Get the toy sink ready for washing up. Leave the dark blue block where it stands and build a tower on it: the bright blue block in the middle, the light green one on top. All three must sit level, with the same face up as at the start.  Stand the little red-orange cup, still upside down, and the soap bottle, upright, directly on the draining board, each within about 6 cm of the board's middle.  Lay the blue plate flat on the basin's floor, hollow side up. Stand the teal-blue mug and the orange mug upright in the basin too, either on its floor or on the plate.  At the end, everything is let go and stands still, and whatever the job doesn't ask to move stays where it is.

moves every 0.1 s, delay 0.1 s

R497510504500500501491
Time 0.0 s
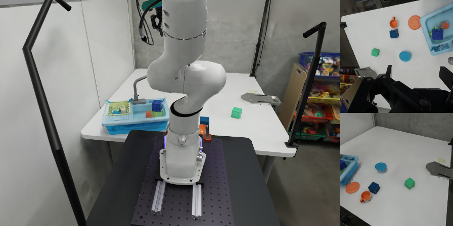C530 R502552523529595508408526530088e502485399

R494520509499499502491
R490533511499499503492
R487543512499498504500
R486544510499499505500
R486545509499499505500
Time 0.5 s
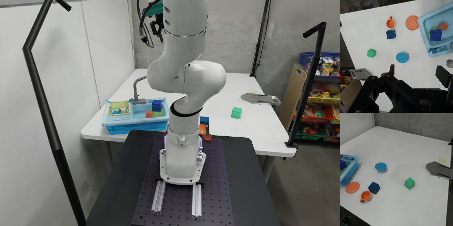C530 R500561525527596507407524528079e503484403

R485545508499499505500
R485545508500499505500
R484546507500499505500
R484547507499499506500
R484546507499499506500
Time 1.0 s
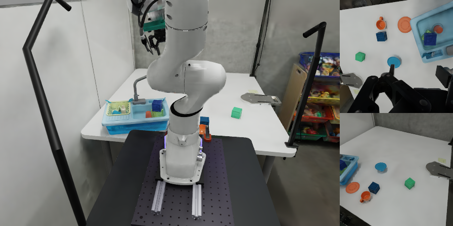C530 R495578528521597506405519525079e504483410

R485547508499500506500
R485547509499500505500
R484547508499500505500
R484547509499499505500
R485547509499499505500
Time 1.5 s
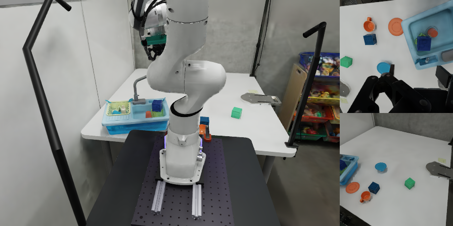C530 R491596531515599504404514522079e505483421

R486547509499499505500
R487547509499499505500
R487548510499499504500
R488547510499499504500
R488548510499499504500
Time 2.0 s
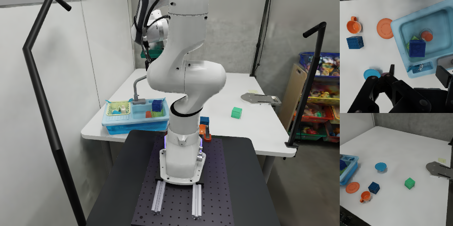C530 R486611533509600503402508520079e507484433

R488548510499499504500
R489545510499499504500
R492533510
R495527510499500502500
R498522510500500502500
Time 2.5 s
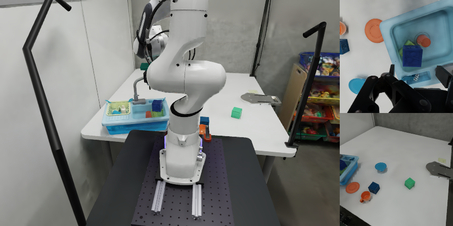C530 R482630533504600500402503517079e509488449

R499520510
R499518509500500501500
R499516508
R499513508
R499511508501500501500
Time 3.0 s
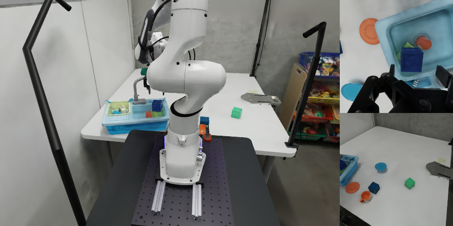C530 R481637534502600499401502516079e510491456

R499510507
R499509507
R500508507
R500506507
R500503507
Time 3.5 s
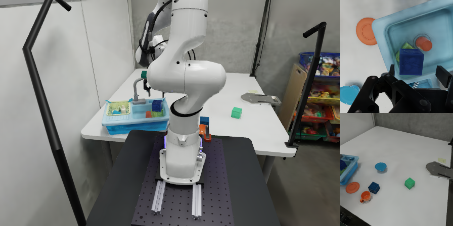C530 R480641534500600499401501516079e511493459

R500501507
R500500507
R501499507
R501500506
R500500505
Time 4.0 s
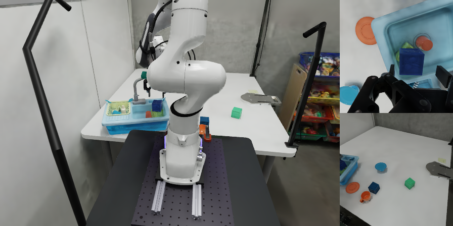C530 R480641535500600499401501516079e511494459

R500500503
hold
hold
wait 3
R500511502
R500522505
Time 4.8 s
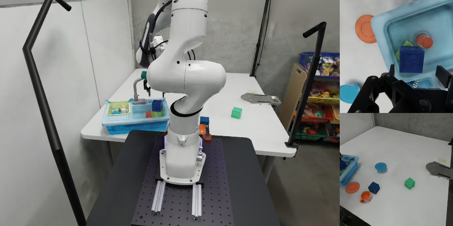C530 R480641536501600500401501516079e511494461

R499532505
R498537505
R498534504
R498528503
R498517502
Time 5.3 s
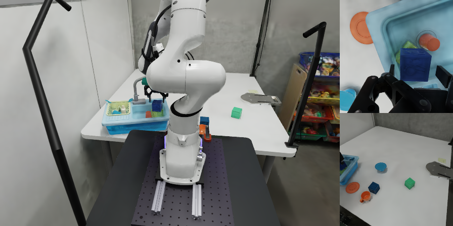C530 R481652537501600500401501516079e511499468

R499509500
R499503500500500501460
R500500501500500501460
R500499501500500501460
R500499501500500500460
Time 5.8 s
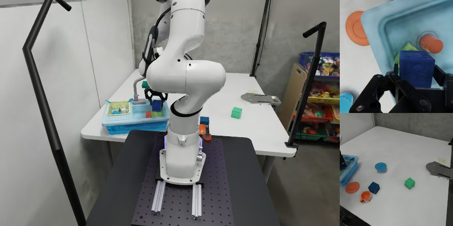C530 R480656537501600499401501516061e510502471

R500499500500500500460
R500499499499500500460
R500500499499500500460
R500500499499500500460
hold
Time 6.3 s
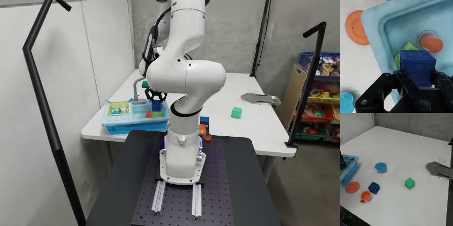C530 R480655537501600500401501516045e510502471

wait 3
R501488491
R501476482
R515461484
R530449486
R546455490
R554466490
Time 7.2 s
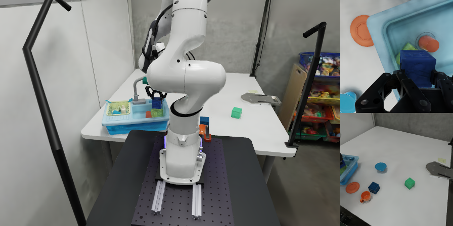C530 R483648536499600498402499517045e513498466

R555479488
R538488487
R535493486
R537495486
R543496486
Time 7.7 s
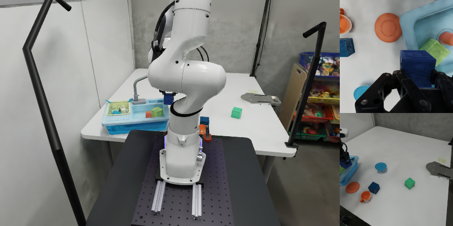C530 R500643535500600498402500517045e517493459

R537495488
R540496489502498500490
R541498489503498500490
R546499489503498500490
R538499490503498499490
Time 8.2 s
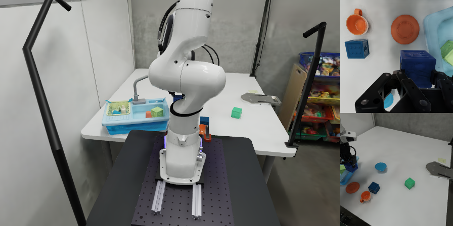C530 R514645532500600496401500517047e522493458

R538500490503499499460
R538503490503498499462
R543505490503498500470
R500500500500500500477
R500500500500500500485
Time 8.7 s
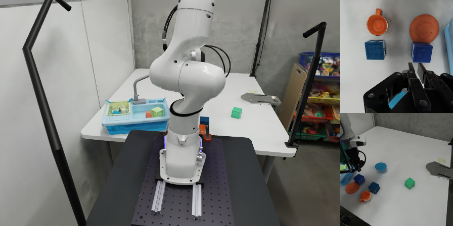C530 R529646529500600497401500517010e526493457

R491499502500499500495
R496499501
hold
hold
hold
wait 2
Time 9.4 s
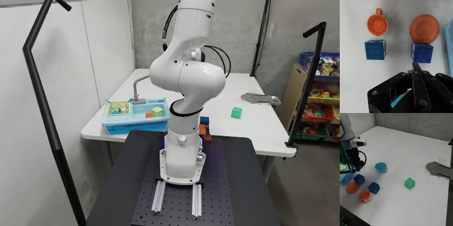C530 R528646530500600496401500516000e526493457

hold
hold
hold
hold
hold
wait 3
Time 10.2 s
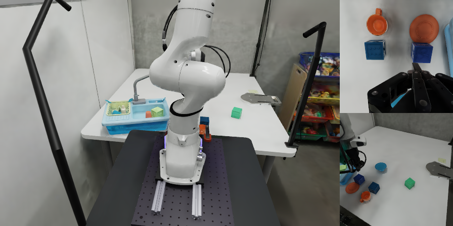C530 R527646530500600496401500516000e526493457

hold
R497501501500509499540
R495504502500517499540
R492507503500523499540
R491509503501525499540
R491511503501526499540
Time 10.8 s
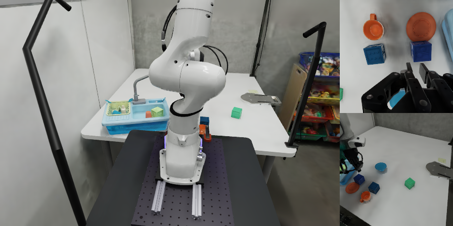C530 R526647530500600496405502532027e524493458

R491513504501527499540
R491514505501527500538
R491514506502528500528
R491515506502528500519
R491515506502528499509
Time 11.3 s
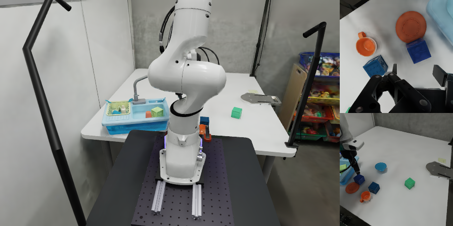C530 R523649530501600495422504563074e521495460

R491516506502527499500
R492516506501527499500
R492516505501527499500
R493516505501528500500
R494517505501528500500
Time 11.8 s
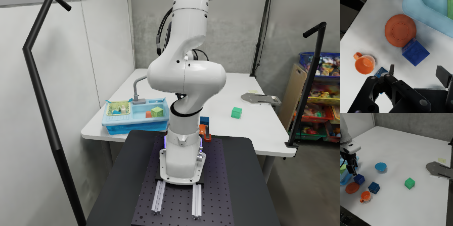C530 R519653531501600494450506586079e518497464

R494517505501528499500
R495517505501527499500
R495518505501527499500
R496518505501526499500
R498517505501524499500
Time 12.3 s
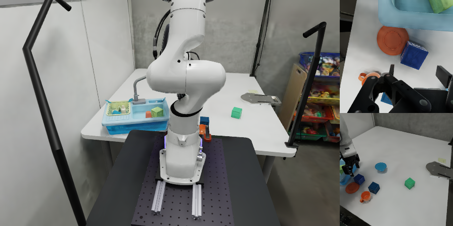C530 R517657531500600493483507598079e515499467

R499515505501520499500
R500515503501519500500
R500515502501519500500
R501515501502518500500
R502512502502512499500
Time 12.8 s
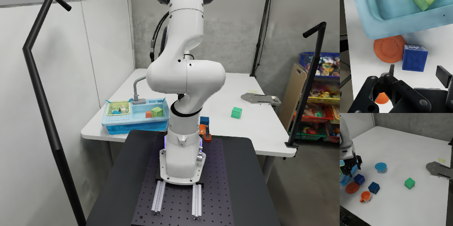C530 R516660532499600492510508599079e513501470

R502510502502507499500
R501507502502503500500
R501506502
R501506502
R501506502
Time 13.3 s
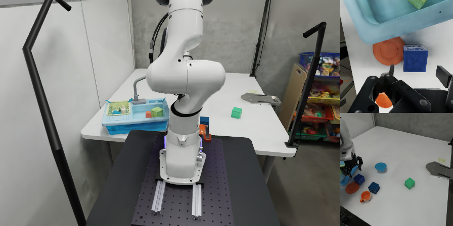C530 R516662532498600492518508598079e513502471

R501505501
R501504500
R501502500
hold
hold
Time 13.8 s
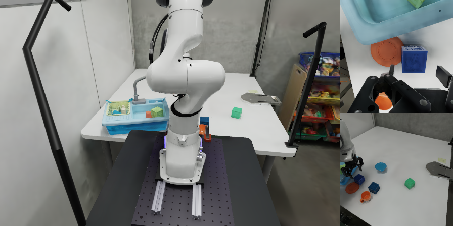C530 R516663532499600494519506598079e513503472

hold
hold
hold
hold
hold
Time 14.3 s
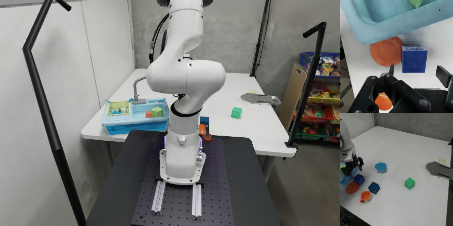C530 R516663532498600494519506598079e513503473

hold
R500510503501498500500
R499521506502497499500
R499531506
R500539505
R500538504
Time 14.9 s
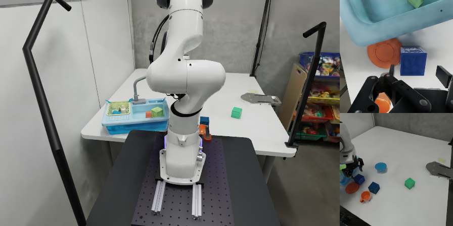C530 R516667533498600496517505598079e513506475

R500533503
R500523502
R500515501
R500508501500500500460
R500505502500500500460
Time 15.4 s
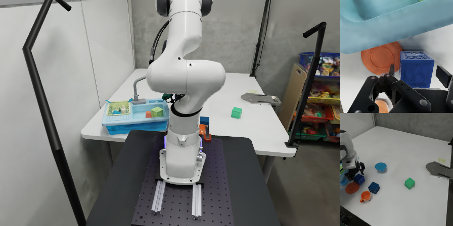C530 R516676533499600495517505598078e513512481

R500503502500500500460
R500503501500500500460
R500503501500500500460
R500504500500500500460
R501504500500500500460
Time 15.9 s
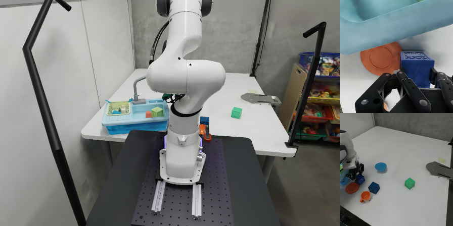C530 R516676533499600496517505599045e513513481

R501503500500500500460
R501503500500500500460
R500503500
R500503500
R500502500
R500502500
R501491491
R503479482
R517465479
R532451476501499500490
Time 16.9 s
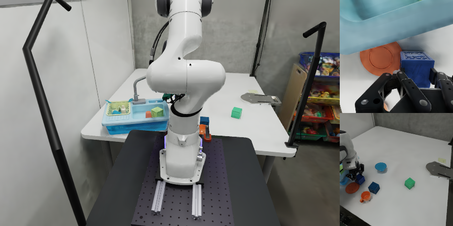C530 R516676533499600496517504599045e514512481

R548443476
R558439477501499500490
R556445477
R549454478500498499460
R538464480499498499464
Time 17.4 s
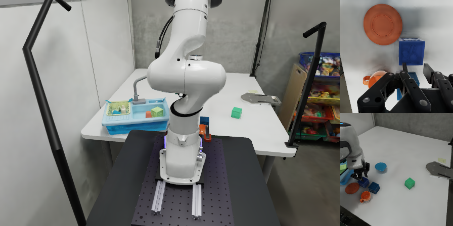C530 R535663530499600499516501599033e522503472

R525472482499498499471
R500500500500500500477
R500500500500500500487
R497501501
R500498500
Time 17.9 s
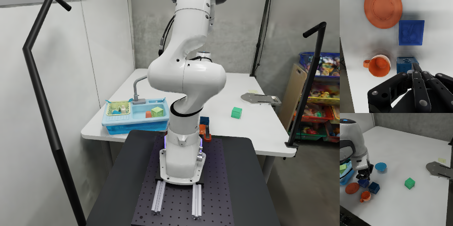C530 R543660528499600500516500599000e525500468

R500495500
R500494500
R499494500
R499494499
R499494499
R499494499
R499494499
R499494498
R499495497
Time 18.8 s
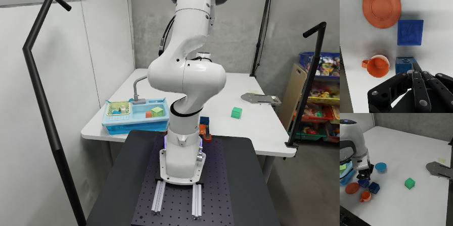C530 R543660529499600501516499599000e525501468

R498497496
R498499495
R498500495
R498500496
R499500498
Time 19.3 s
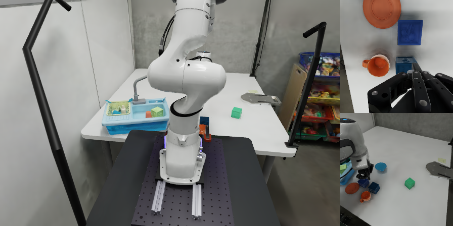C530 R543659529499600501516499599000e525500467

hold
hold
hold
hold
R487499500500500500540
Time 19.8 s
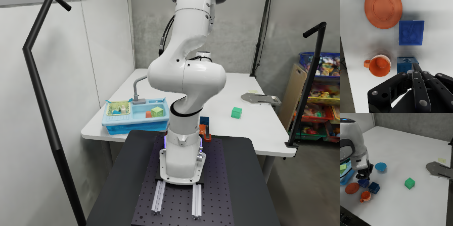C530 R543659528499600500516500599000e525500467

R476498500499500500540
R475498500499500500540
R474502500499499500540
R479505500500499500540
R483508499500500500540
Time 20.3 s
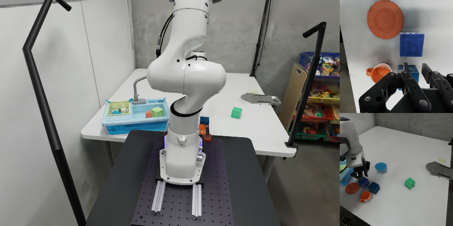C530 R536659529499600499516501599032e522499467

R487510500500500500538
R489510502500500499528
R491511503500500499519
R492512503500500499509
R494513503
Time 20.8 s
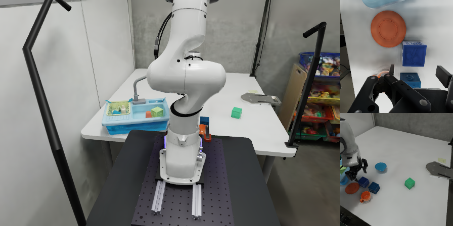C530 R529660528499600498515502599079e519500468

R495514503
R497513504
R499512505
R502511506
R503510506
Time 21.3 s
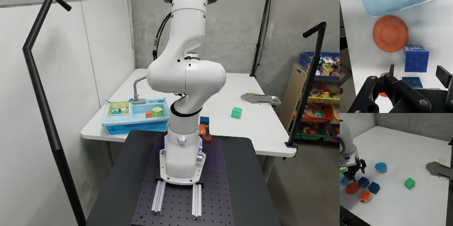C530 R526661527499600497515503599079e518500469

R504509506
R504509507
R504509506
R503507505
R502504504
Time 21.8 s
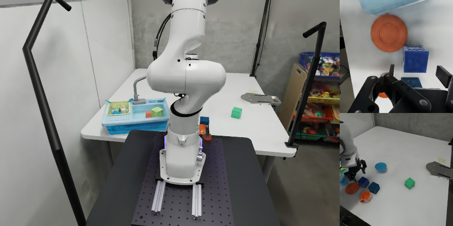C530 R527663528499600498515502599079e518501470

R500501503
R500499502
R500498500
R500498499
R500498499
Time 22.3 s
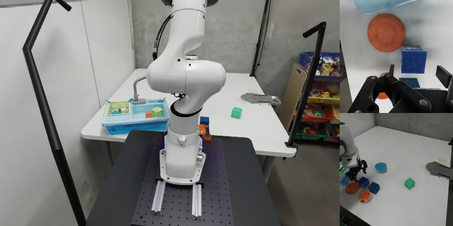C530 R527664529500600498515502599079e518503472

R499498499
R499498499
R499498499
R499498499
R499498499
R500512500
R501526502
R501526502
R501534504
R501536505
R500535506
R500533506
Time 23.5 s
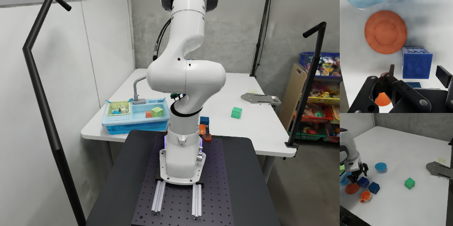C530 R528671528500600498515502599079e518508477

R499529505
R498524505
R498519503
R497514502
R498510502501500502460
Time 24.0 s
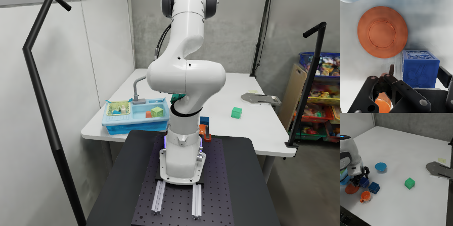C530 R528679529501600498515502599079e518514482

R498507502501500502460
R498506502501500502460
R498506502501500502460
R498506502501500502460
R498506501500500501460
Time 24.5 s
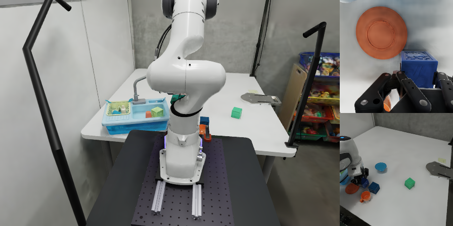C530 R528680529500600498516502599046e519514483

R498506501500499501460
R498505501500499500460
R498505501500499500460
R499505501
R499504501
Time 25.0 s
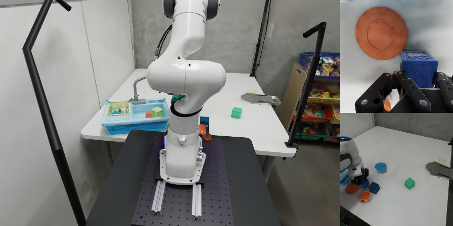C530 R528680529499600499516501599045e520515483

R499504501
R499504501
R498501499
R498499498
R498495498
R498492498
R498492498
R498492498
R498492498
R498492498
R498492498
R498492498
R498492498
R498492498
R498492498
R498492498
R498492498
R498492498
R498492498
R498487498
R498482499
R498482499
R499483498
R499485496
R500486495
R500486495
R500486495
R500487494
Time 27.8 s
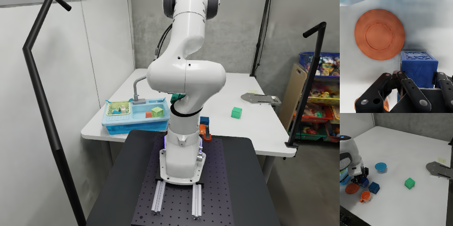C530 R527679530499600500516500599045e520514482

R500489493
R501493494
R501497496
R502500498
R502502500
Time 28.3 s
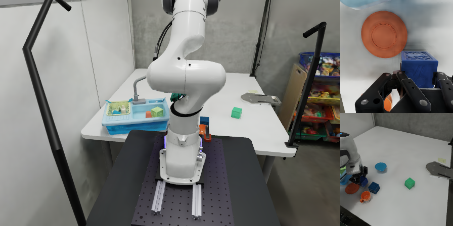C530 R527675528499600499516502599045e519511479

R501503501
R501503502
R501503502
R501503502
R500503502
R500503502
R500503502
R500503502
R499492494
R498480486
R506464485
R513449485
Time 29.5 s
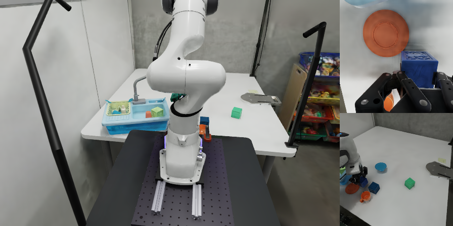C530 R527674527500600498515502599045e519509478

R526443487
R535443488501499501490
R541455491
R542468492
R537479494
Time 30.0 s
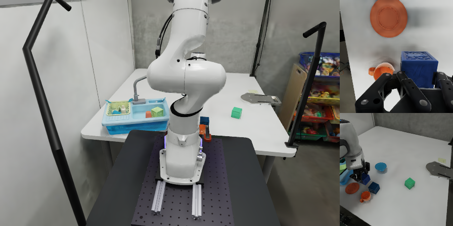C530 R538659526499600499515501599045e521500468

R526487495
R518497496
R513502497500498500490
R511505497
R510508498
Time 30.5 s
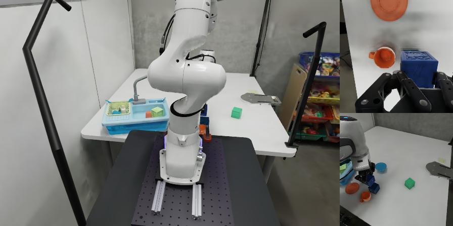C530 R547657525499600499514501599045e525498464

R510509499
R510510500
R510510501
R510509502
R509508503
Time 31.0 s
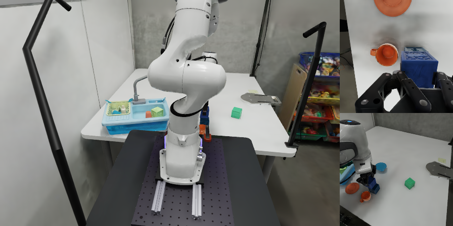C530 R550659523499600497514503599045e527499466

R507506504
R505504505
R503502505
R503501505
R502501504
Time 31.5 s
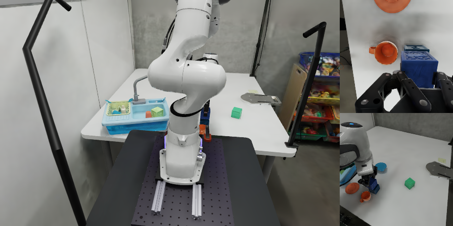C530 R551661523499600498514502599045e528500467

R501501502
hold
hold
hold
hold
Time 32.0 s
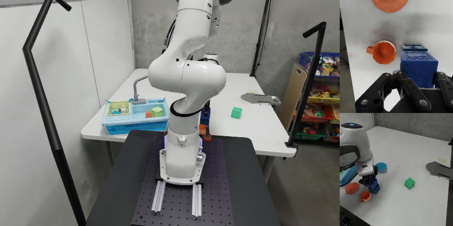C530 R552661524499600499514501599045e529501467

hold
hold
R502504506
R503508512
R503512512
R502515509
